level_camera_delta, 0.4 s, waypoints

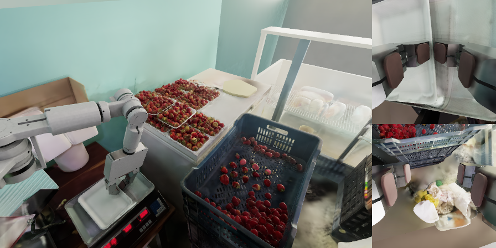R 516 344 200, 0 95 31, 78 -20 59, 101. L -317 749 455, -37 93 -1, 68 28 68, 15. Base. Camera 874, 0 62 78, 100 1 0

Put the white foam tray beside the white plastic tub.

R500500500500500500500 L501483500500500500499 B500500500
